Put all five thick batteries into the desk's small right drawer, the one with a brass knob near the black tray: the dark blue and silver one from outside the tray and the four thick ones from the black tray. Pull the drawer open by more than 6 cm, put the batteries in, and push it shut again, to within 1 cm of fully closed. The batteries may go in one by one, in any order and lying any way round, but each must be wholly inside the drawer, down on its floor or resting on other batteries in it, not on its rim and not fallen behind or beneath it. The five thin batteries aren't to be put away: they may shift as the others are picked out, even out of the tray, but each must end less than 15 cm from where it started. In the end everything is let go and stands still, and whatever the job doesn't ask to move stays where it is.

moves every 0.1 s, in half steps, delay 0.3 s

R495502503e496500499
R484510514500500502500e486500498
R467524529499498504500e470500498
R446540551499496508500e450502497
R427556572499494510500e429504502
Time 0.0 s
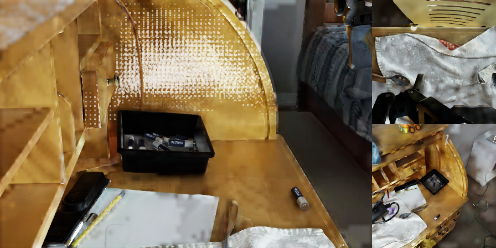C522 R541530337514599499506498400082e645424347

R412570590496492512500e411508511
R401580605494490515500e397512527
R393586618491488517500e388518544
R390588629489488521500e385524566
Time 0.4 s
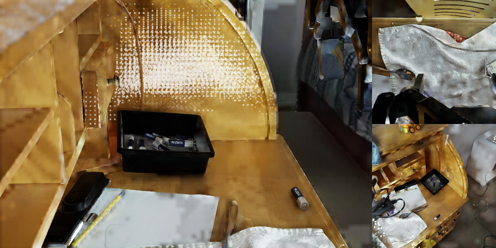C522 R535535344509600498506498400082e640424347

R390588641488490525500e390532585
R392584652487492530500e403538607
R393574662486492536500e420546630
R391562674485494546500e441552653
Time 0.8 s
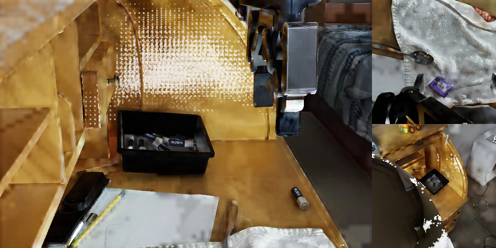C522 R522548362500600495511495401082e627426353

R395546691486498553500e465558669
R406528694488502555500e488562672
R420506684492506553500e512564662
R432484674496508554500e531562644
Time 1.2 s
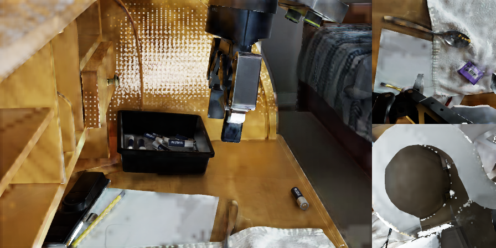C522 R512558380487599492514493401082e617430364

R445468664501510551500e544556626
R459458654505512547500e551552607
R472456635506510541500e551546589
R480458608505508533500e546538570
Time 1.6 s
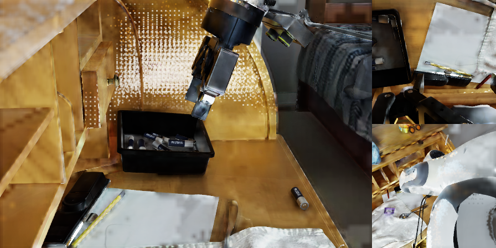C522 R503562411462592490512494401082e617438387

R483466574504504525500e533528549
R482476540504502517500e520520529
R483482516502500510500
R485486504501498506500
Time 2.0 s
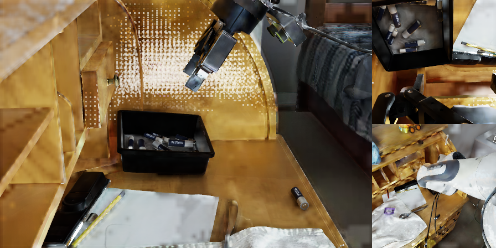C522 R500557433445583496505498400082e624444400

R488486502501498504500
R491488507
R493490509
R495492507
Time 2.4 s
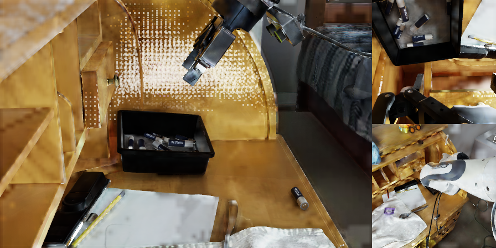C522 R499555437440580497504499400082e626445403

R497494506
hold
hold
hold
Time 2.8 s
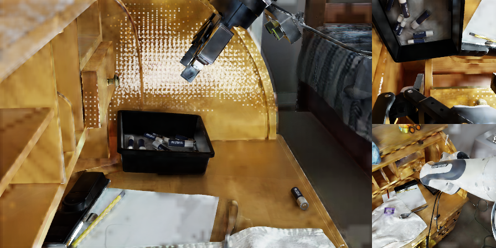C522 R498554438439580497504499400082e626446403

hold
hold
hold
hold
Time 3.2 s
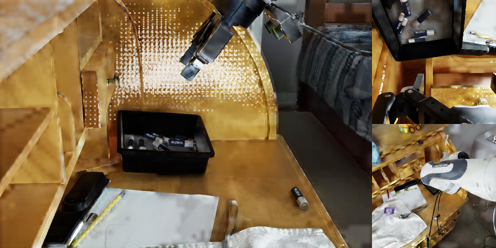C522 R498554438439579497504499400082e627446403

hold
R505530507502498486488
R510558514502498472488
R513588518504498458490
R513596522503500450500
R511588524506502448500
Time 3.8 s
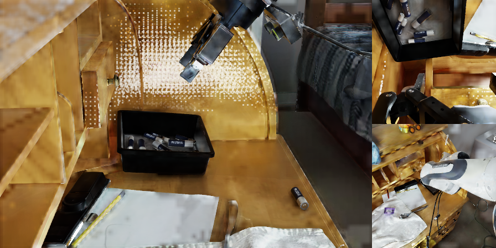C522 R499556438440580497505499400075e625446403

R508582526506504448500
R506568527505504456500
R504558527503506464500
R500536524504506476500
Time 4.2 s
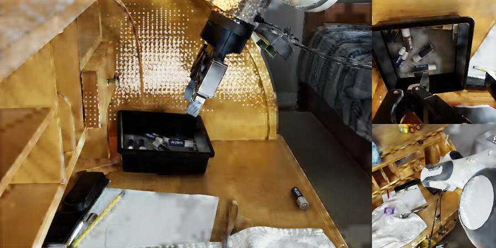C522 R501570440457590496508499400070e615449401

R501518522502506484500
R501504518503506490500
R502496514503506492500
R502494510503506492500
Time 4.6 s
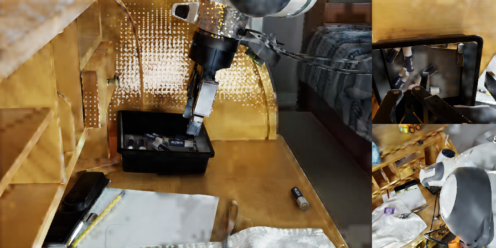C522 R502580441474597497509499400070e606453400

R503494509503506492500
R501494506503506494500
R502496502
R502496500
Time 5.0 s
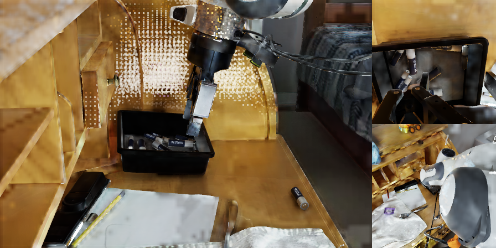C522 R502581443476597497509499400070e605454400

R504498501
R506496501
R506496501
R504496499
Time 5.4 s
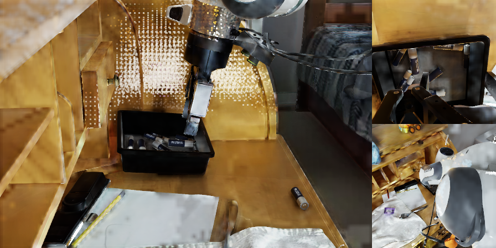C522 R502580443478597499506500400070e604454399

R502496498
R503496496
R503498496
R503500496
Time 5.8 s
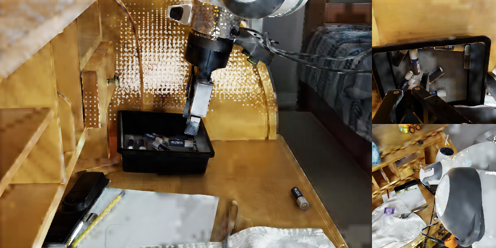C522 R502580444478597499506500400070e604454399

R503500496
R503502496
R503502496
R503500496
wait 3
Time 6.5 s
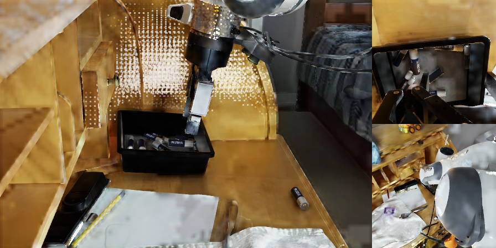C522 R502580444478598499506500400070e604454399

hold
hold
hold
hold
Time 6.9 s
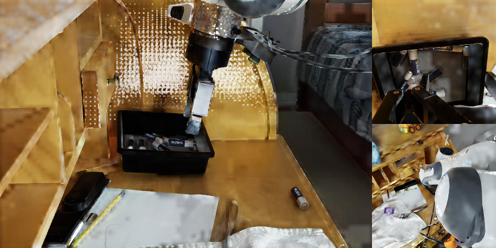C522 R503580443478598499506500400070e604454399

R501524504497504491500
R502546510497510481500
R501546510499510482500
R489556517499508480500
R485558516501504480500
R485560520501504480500
R483552520500504484500
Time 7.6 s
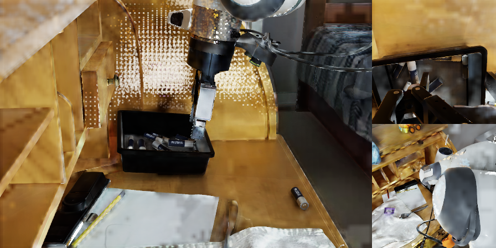C522 R505583443485599498503499400070e602455399

R483548520500502488500
R485542518501502492500
R487538516501500494500
R490536515
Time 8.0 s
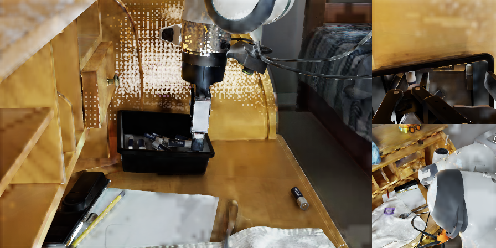C522 R506589443493600498502498400070e598459399

R490534513
R490536511
R490534511
R489530508
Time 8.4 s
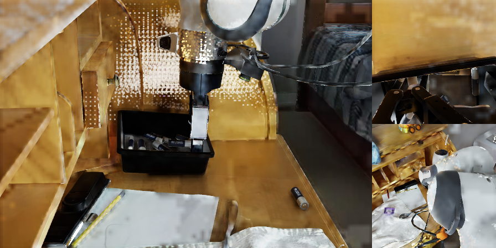C522 R506592444495600498501498400070e597462400

R488526510
R486522510
R486520510
R486520510
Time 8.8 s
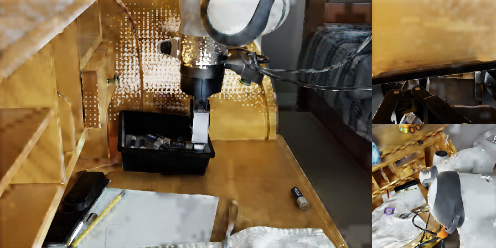C522 R506594445496600498501498400070e596463400

R486518510
R489518508502500498460
R491512505500502498460
R495506503500502498460
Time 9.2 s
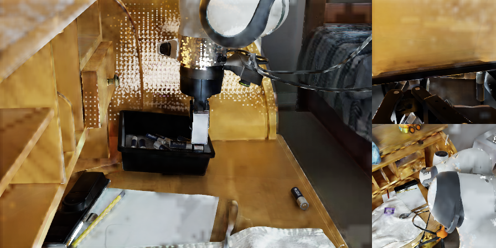C522 R506595445496600498502498400070e596464401

R500500502500502498460
R502496502500500500460
R502496500500500500460
R504498499500500500460
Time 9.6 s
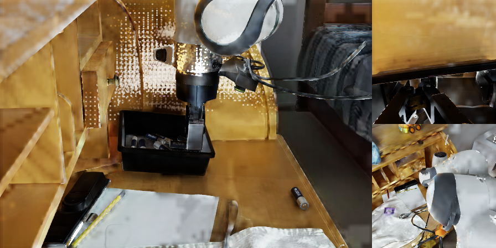C522 R504597446497600499501499400049e594466401

R505498497500500500460
R505498497
R505498497
R505498497
R503498496
R505498497
R505498497
R503498496
R502496498
R502496498
R502496498
R502496498
R502496498
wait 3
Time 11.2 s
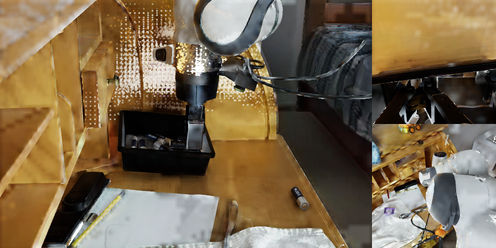C522 R505597446497600499501499400049e594466401

hold
hold
hold
R496486501
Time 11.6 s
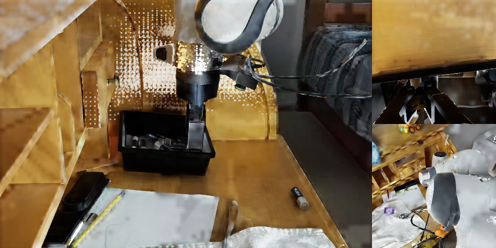C522 R505596446497600499501499400049e594465400

R492470501
R493442493501500506490
R496420483504500513490
R512418475504500517490
R529424470503502519490
R553446468501506522490
R571464468496508524490
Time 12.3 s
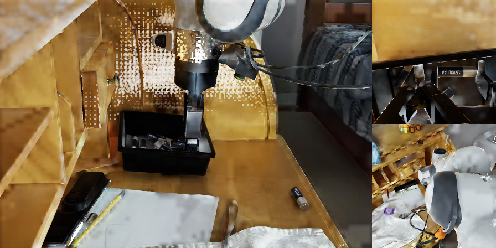C522 R503589446493600501501501400049e596461399

R584494466494510529490
R592516467493508533490
R581536470495506534490
R567546474497506532490
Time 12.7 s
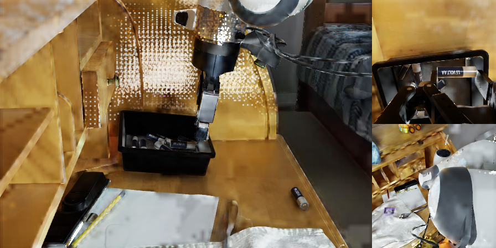C522 R509582443483598504498503400049e604452397

R546544479498506528490
R520528485499502520490
R501528494500500514490
R490526501501500510490
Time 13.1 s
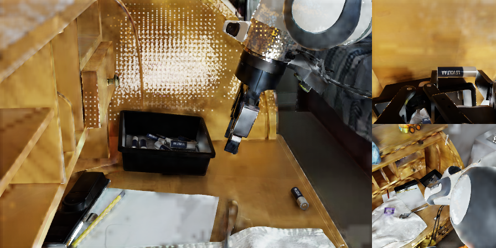C522 R522587439468595503492501400049e613448399

R485528504499500510490
R487530508499500508490
R486532512499498506490
R486532514
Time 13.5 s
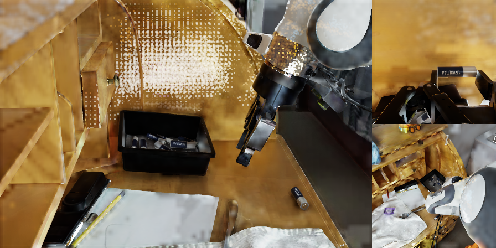C522 R525591436462593504490500400049e615449402

R487530518
R487530520
R485526522
R483522522
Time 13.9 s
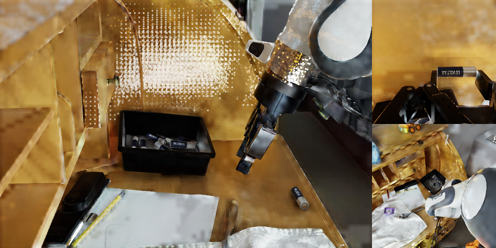C522 R525594434461592503490499400049e615451404

R483516522
R480514523
R480512523
R480512523503498505514
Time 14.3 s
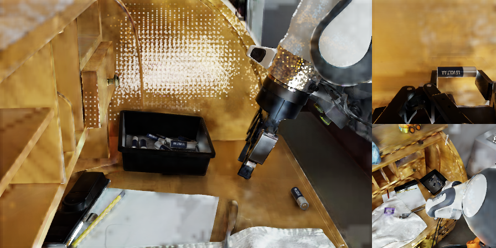C522 R526596434461592503490499400049e615453405

R483512520502498502514
R486510512502500502514
R491506505502500500509
R496502499
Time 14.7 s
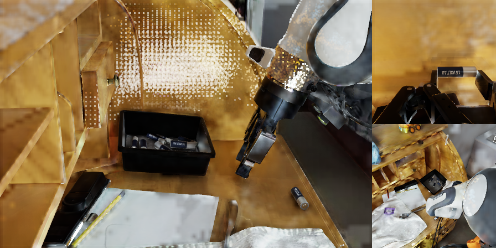C522 R525596436460592503490499400051e614454406

hold
R502496498
R504496501
R506496501
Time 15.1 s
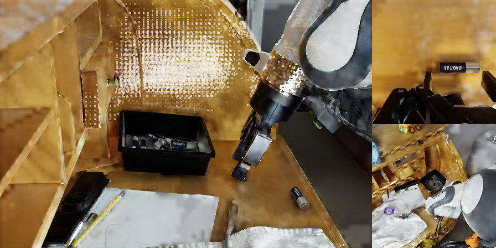C522 R523598437459591504491500400063e613456407

R504496501
R504494499
R502494498
R502494498
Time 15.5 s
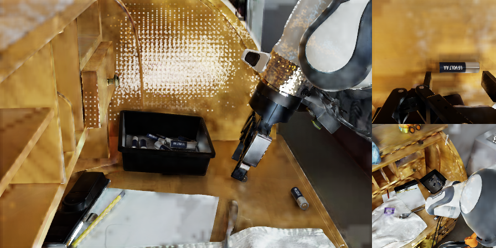C522 R523598437459591504491500400063e612456406

R502494498
R504496499
R505496497
R505498495
R505500495
R505500495
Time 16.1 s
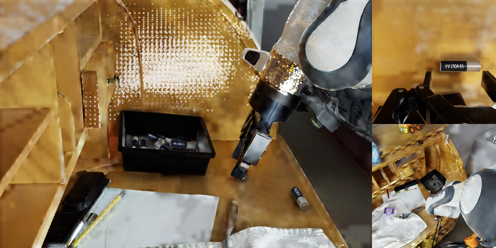C522 R523597437459591504491501400063e612455406

R503500496
hold
hold
hold
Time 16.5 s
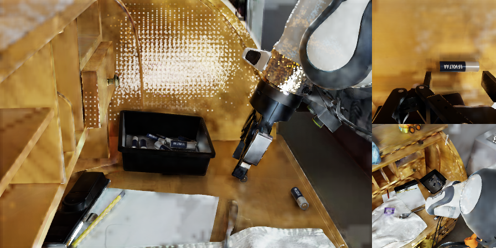C522 R524597437460591504491501400063e613455406

hold
R500482500
R498462500
R485436490497498506500
R475414478497494510500
R454398467496492514500
R441390461498490516500
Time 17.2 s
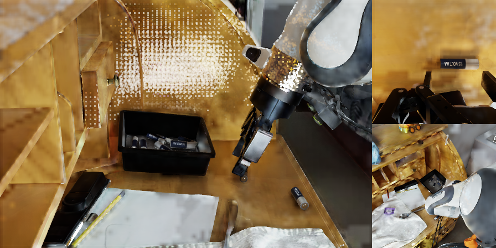C522 R523595437459591505491501400063e613453405

R428390457499488518492
R418390453499488518492
R414392455499488518493
R409392460499488518500
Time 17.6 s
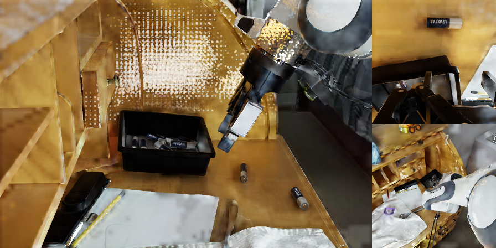C522 R515581432452588502495500400062e618448402

R411398471499490518500
R412404479499492518500
R414422491498494514500
R417440502499496510500
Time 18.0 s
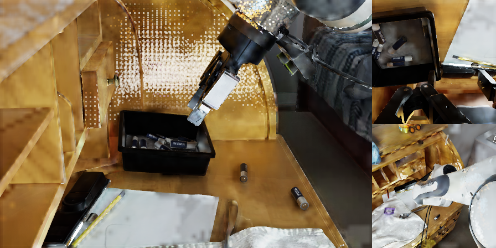C522 R501565423444583499501500400054e620445399

R436460511497500506500
R433476512
R437490515
R441496515
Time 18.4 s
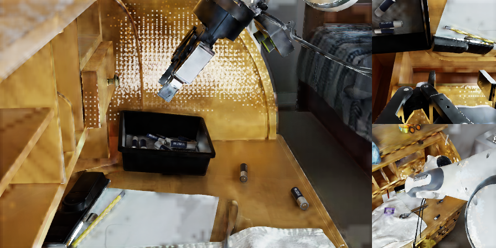C522 R491554419440580497506501400054e619444397

R443500516497502504494
R447502516495502503494
R453504517
R459504518
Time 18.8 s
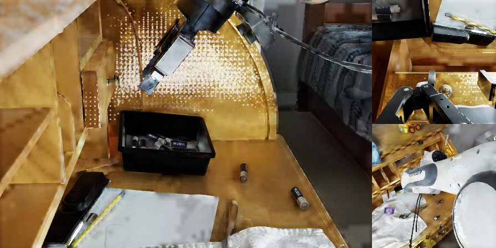C522 R484552418439580498506501400053e616444396

R461504518496502501492
R461506518496502501492
R461506518498502502494
R461506516
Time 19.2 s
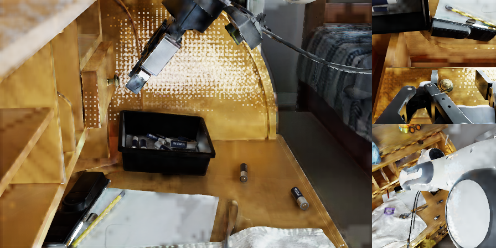C522 R480552418439579497506501400048e613446396

R469506518
R475506517
R479506517
R479506517
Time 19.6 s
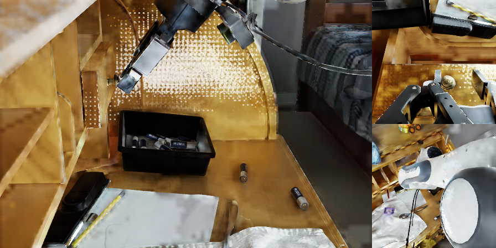C522 R477552418439579498506501400040e611447396

R479506517
R482506515
R486506510498500502460
R493504507498500502460
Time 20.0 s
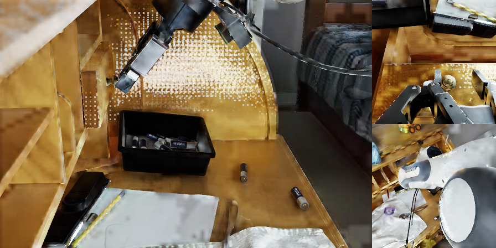C522 R476552419439579498505501400040e610447396

R498502502500500500462
R502498500502498500471
R504496501502500500478
R504496501502500500478
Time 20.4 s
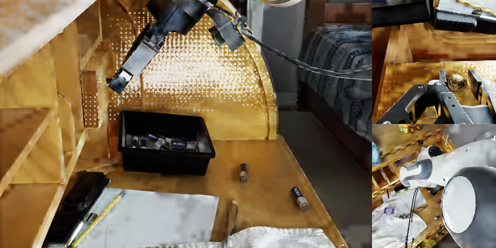C522 R474553420438579497504499400026e609449398

R504496501502500500478
R504496501
R504496501
R504496501
R504496501
R504496501
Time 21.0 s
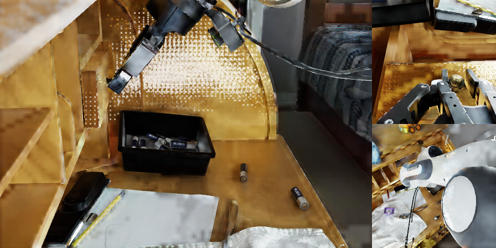C522 R474553420438579497504499400022e609450398

R504496501
R504496501
R504496499
R504496499
R504496499
R504496499
R504496499
R504496499
R504496499
R504496499
R504496499
R502496500
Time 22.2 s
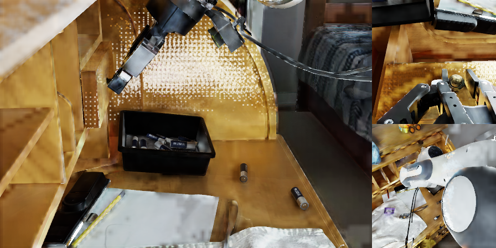C522 R474553420438579497504499400022e609450398

hold
hold
R522496501
R546496501
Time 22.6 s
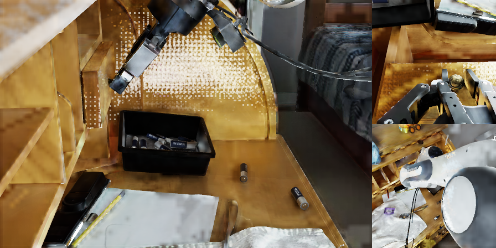C522 R474553420438579497504500400022e609449398

R568496502
R580496504
R580496504
R572496503
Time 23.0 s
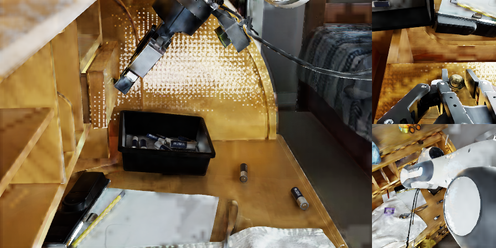C522 R477553421439579497504500400022e611448398

R560496503
R538496502
R528496500
R522496501
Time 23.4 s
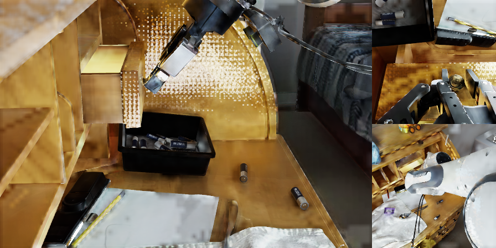C522 R487553421439579498504500400022e618445398

R520496501
R518496501
R518496501
R516496500
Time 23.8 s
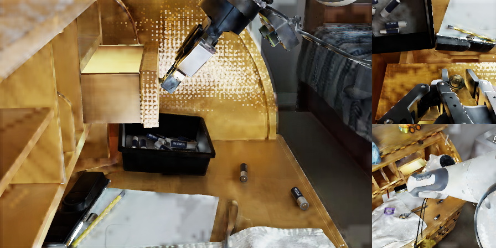C522 R494553421439579498504500400022e623443398

R516496500
R510496499
R504496499
R500496500
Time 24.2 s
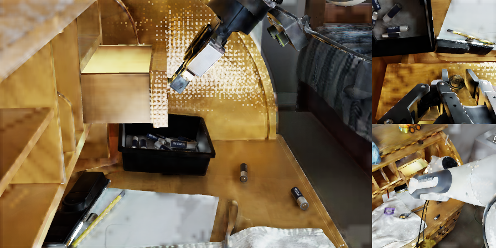C522 R497553421439579498504501400022e625442398

R496496499
R494496499
R492496499
R492496499
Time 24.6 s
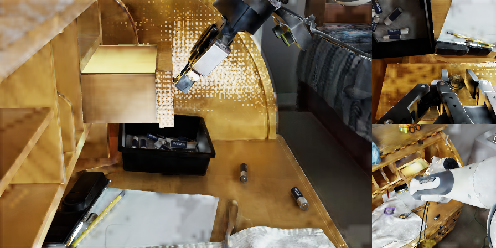C522 R499553422439579498504501400022e627442398

R490496499
R490496499
R490496499
R496498499498498502518
